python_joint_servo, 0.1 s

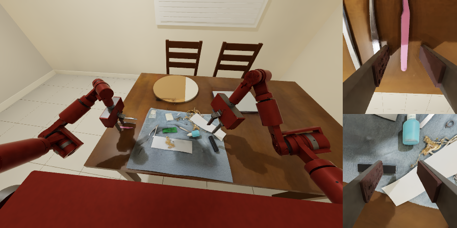R joints 162 -86 -115 -60 49 123 -75, 490 -178 98, -8 24 -97, 95 32 0, 48. L joints -129 -74 131 -92 -39 112 46, 506 358 18, -1 1 -100, -100 0 1, 42. Torso joints 588. Base. Head 6 49. Camera 112 5 616, 66 6 -75, 9 -100 0
right.servo_j([2.833, -1.494, -2.010, -1.039, 0.859, 2.142, -1.309])
right.gripper.move(0.048)
left.servo_j([-2.259, -1.291, 2.291, -1.610, -0.676, 1.960, 0.810])
left.gripper.move(0.042)
torso.move(0.588)
base.move(0.000, 0.000, 0.000)
head.move(0.099, 0.850)

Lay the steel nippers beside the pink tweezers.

left.servo_j([-2.296, -1.320, 2.277, -1.637, -0.686, 2.033, 0.706])
head.move(0.099, 0.849)
